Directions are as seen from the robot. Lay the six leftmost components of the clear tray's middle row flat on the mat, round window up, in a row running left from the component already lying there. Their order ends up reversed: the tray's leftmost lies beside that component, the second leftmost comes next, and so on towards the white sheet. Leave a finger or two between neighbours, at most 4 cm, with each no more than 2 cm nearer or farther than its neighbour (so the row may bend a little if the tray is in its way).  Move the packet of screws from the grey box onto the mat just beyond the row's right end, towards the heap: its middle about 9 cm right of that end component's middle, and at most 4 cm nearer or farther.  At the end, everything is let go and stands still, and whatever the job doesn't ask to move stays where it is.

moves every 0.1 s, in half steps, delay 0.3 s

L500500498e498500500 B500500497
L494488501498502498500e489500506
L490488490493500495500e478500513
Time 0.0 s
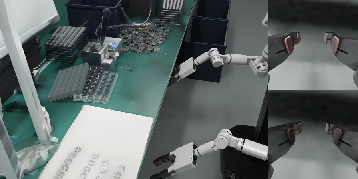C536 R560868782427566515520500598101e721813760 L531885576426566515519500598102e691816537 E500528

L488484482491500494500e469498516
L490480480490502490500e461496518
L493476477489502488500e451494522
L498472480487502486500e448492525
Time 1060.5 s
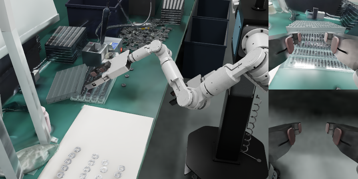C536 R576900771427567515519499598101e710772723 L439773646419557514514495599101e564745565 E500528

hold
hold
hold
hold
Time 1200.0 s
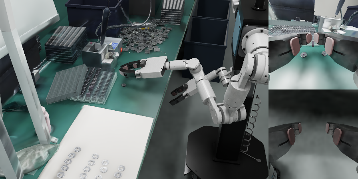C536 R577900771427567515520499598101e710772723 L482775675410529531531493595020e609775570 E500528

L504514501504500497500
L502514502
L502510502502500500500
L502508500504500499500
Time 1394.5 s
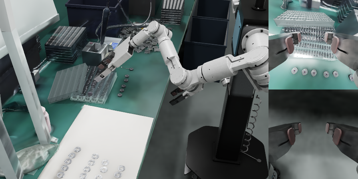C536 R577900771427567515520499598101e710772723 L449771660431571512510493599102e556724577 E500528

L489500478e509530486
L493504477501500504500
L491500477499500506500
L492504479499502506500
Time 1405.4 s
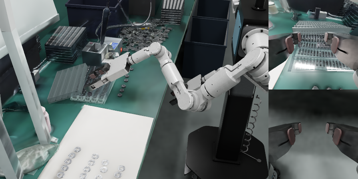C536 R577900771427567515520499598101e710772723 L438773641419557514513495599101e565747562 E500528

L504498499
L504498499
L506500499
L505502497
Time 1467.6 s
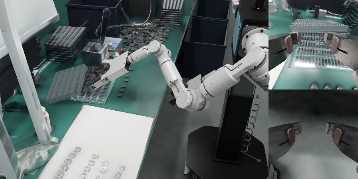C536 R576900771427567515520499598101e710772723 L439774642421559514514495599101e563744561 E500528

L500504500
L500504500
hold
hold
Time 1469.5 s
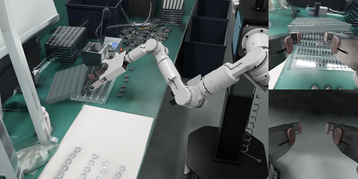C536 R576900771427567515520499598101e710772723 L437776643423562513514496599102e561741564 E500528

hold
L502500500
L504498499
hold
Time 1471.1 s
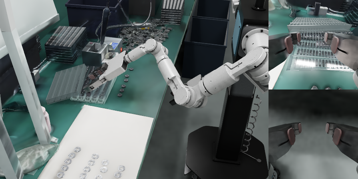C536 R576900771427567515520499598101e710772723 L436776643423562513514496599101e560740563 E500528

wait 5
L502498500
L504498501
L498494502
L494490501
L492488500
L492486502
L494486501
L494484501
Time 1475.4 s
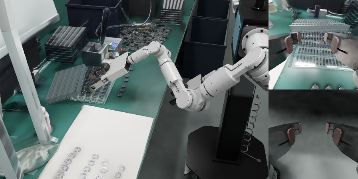C536 R576900771427567515520499598101e710772723 L438775641421559514514496599101e563745561 E500528

L500504500
hold
hold
hold
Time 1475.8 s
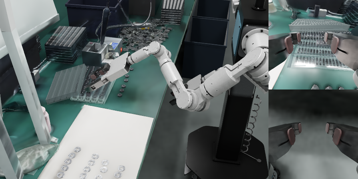C536 R576900771427567515520499598101e710772723 L438775642420559514514496599101e563745561 E500528

hold
L500504498
L500506498500500502500
L498504500
L498504500500500502500
hold
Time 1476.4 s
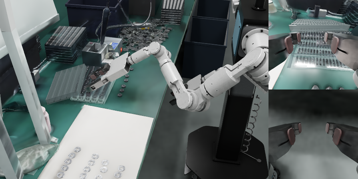C536 R576900771427567515520499598101e710772723 L438775642420558514514496599101e563745561 E500528

L498502500500500502500
L496500501
L498502498502500502500
L498502500e509510502
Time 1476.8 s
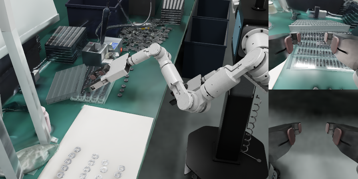C536 R576900771427567515520499598101e710772723 L437775642419557514515496599101e564746560 E500528

L498504500e507506507
L498502502
L498502500
hold
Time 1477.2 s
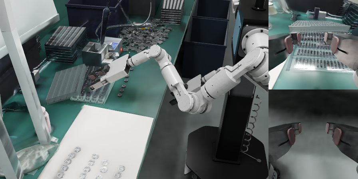C536 R576900771427567515520499598101e710772723 L437776642418556515515496599101e565748560 E500528

hold
L502500500
L504498499
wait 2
L498502500
L496502501
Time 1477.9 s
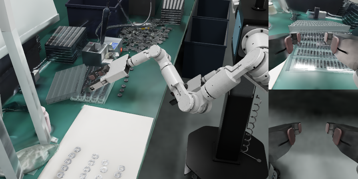C536 R576900771427567515520499598101e710772723 L437776642418556515515496599102e565748560 E500528

hold
hold
hold
L502500500
L504498499
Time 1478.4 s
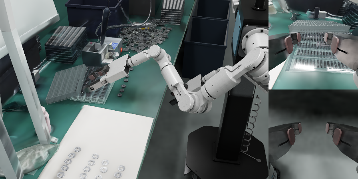C536 R576900771427567515520499598101e710772723 L436776642418556515515496599101e565748560 E500528

L504498499
hold
L498502500
L496502501
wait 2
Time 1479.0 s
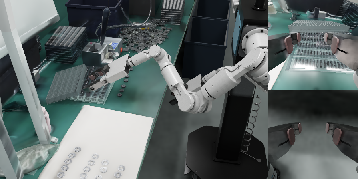C536 R576900771427567515520499598101e710772723 L437776642418556515515495599102e565748560 E500528

hold
L502498500
L504498499
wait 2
L498500500
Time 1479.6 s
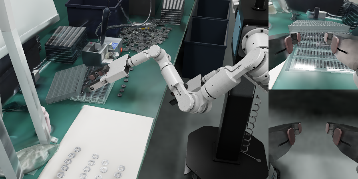C536 R576900771427567515520499598101e710772723 L437776642418556515515495599101e565748560 E500528

L496502501
hold
hold
hold
hold
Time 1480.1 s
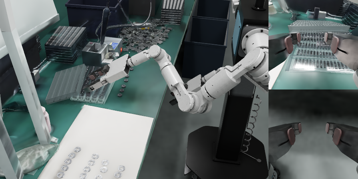C536 R576900771427567515520499598101e710772723 L436776642418556515515495599101e565748560 E500528

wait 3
L502498500
L502496502
L500492502
L500490500
L500488500
L498488500
L498488500
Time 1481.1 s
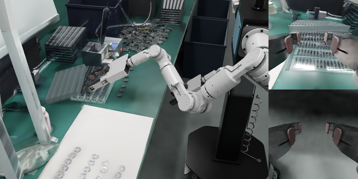C536 R576900771427567515520499598101e710772723 L437776642418556515515496599101e565747560 E500528

L498488500
L496486503
L496484501
L502490500
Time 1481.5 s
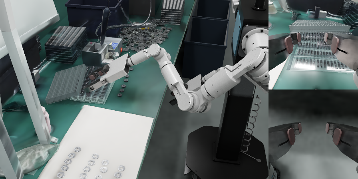C536 R576900771427567515520499598101e710772723 L436775642419557514514496599101e564747561 E500528

L504498501
L504500501
L504498499
L506498499
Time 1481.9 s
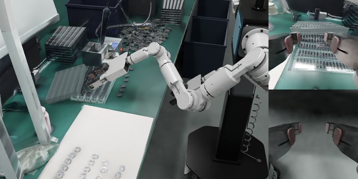C536 R576900771427567515520499598101e710772723 L436773642419556514514495599101e564746561 E500528

L506500499
L506502501
L506502499
L506500499
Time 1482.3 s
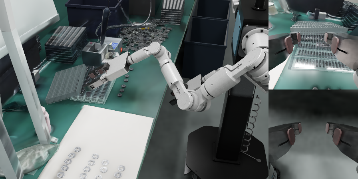C536 R576900771427567515520499598101e710772723 L437773642419557515514495599101e564746561 E500528

hold
hold
hold
hold
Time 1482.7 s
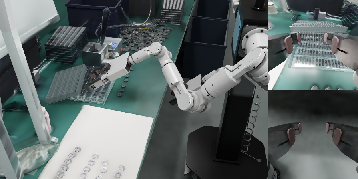C536 R576900771427567515520499598101e710772723 L438773642419557515514495599101e565747561 E500528

hold
L502502500
L500504498
L500506498
L502504498
L502504500
L500506500
L500506500
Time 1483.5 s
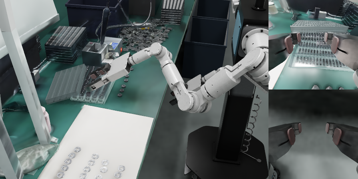C536 R576900771427567515520499598101e710772723 L439774641419557514514495599101e565747561 E500528

hold
L500504500
L500506500
L500506500
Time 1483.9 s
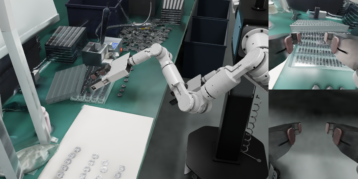C536 R576900771427567515520499598101e710772723 L439775641419557514514495599101e565748560 E500528

hold
L500502500
L500504500
hold
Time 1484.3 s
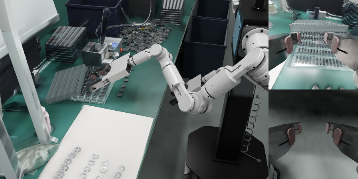C536 R576900771427567515520499598101e710772723 L439775642419556515515495599101e565748560 E500528

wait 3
L498502502
L496504503
L496502503
L498502500
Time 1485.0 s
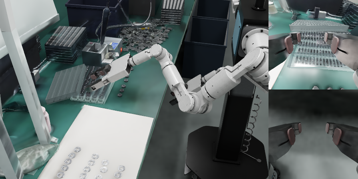C536 R576900771427567515520499598101e710772723 L438775642418556515515495599101e565748560 E500528

L498502500
L496502501
L496502501
L496502501
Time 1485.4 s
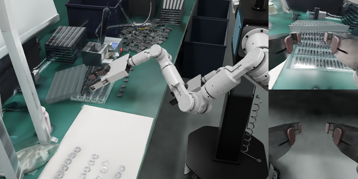C536 R576900771427567515520499598101e710772723 L437775642418555515515496599101e565748560 E500528

hold
L498502500
L496502501
L496504501
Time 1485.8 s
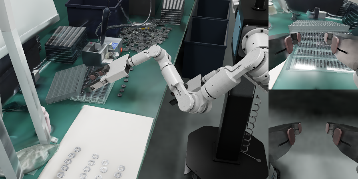C536 R576900771427567515520499598101e710772723 L437776642418555515515496599101e565748560 E500528

hold
hold
L502498500
L504498499
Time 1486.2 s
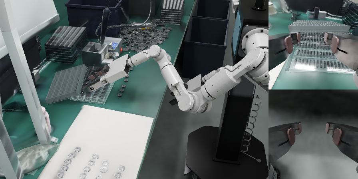C536 R576900771427567515520499598101e710772723 L436776642418556515515496599101e565747561 E500528

hold
hold
L500502500
L498504500
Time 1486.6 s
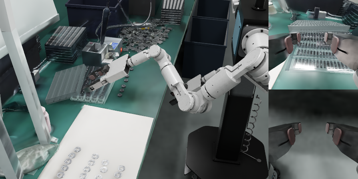C536 R576900771427567515519499598101e710772723 L436776642418556515515496599101e565748560 E500528

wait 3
L502498500
L504496499
hold
hold
L498502500
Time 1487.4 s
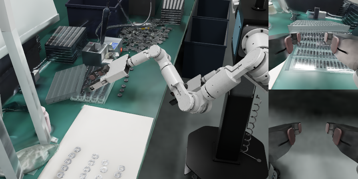C536 R576900771427567515519499598101e710772723 L437776642418556515515495599101e565748560 E500528

L496504501
hold
hold
hold
L502498500
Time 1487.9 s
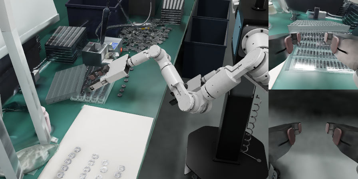C536 R576900771427567515519499598101e710772723 L436776642418556515515496599101e565748560 E500528

L504496499
L502496500
hold
L500502502
L498502500
L498502500
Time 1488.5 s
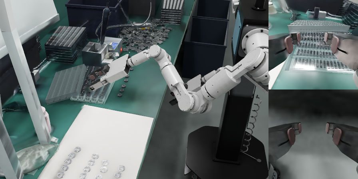C536 R576900771427567515519499598101e710772723 L436776642418556515515495599101e565747561 E500528

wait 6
L500498500
L500496500
L500494500
L500490500
L498488500
L498486500
L496486501
L496486501
L496486501
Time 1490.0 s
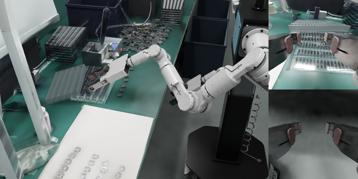C536 R576900771427567515519499598101e710772723 L436776642419556514514496599101e565747561 E500528

L498486500
L500490500
L504496501
L504498501
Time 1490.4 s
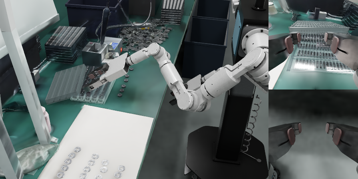C536 R576900771427567515520499598101e710772723 L436774642419557514514495599102e564746561 E500528

L504498499
L506500499
L506500499
L504500499
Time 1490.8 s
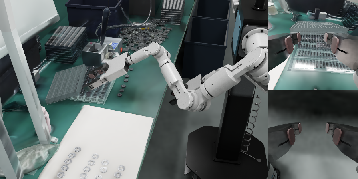C536 R576900771427567515520499598101e710772723 L436773642419556514514495599102e564746561 E500528

L504498499
L506500501
L504500499
hold
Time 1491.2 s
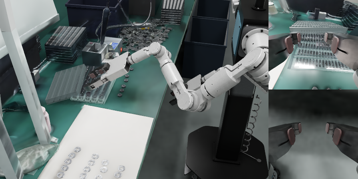C536 R576900771427567515520499598101e710772723 L438773642419557515514495599102e564746561 E500528

hold
hold
hold
L502502500
